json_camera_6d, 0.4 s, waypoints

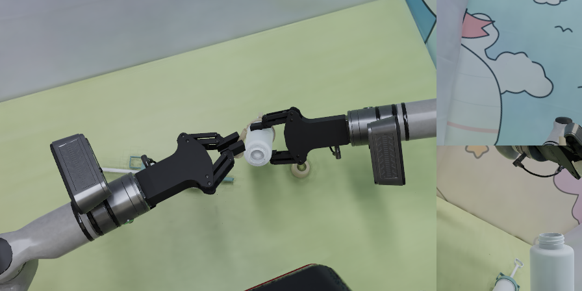R 70 -8 875, -95 13 28, -21 -93 -29, 42. L 22 -2 718, 89 -44 12, 44 75 -49, 7. Camera 1007, 0 -28 -96
{"right": {"position": [0.070, -0.008, 0.875], "rotation": [-0.224, 0.337, -0.915, -0.210, -0.933, -0.292], "gripper": 0.042}, "left": {"position": [0.022, -0.002, 0.718], "rotation": [-0.127, -0.488, -0.863, 0.442, 0.752, -0.490], "gripper": 0.007}}

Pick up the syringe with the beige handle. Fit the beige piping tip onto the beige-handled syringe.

{"right": {"position": [0.068, -0.002, 0.857], "rotation": [-0.233, 0.059, -0.971, -0.018, -0.998, -0.056], "gripper": 0.000}, "left": {"position": [0.030, -0.007, 0.716], "rotation": [-0.241, -0.336, -0.911, 0.439, 0.799, -0.411], "gripper": 0.000}}
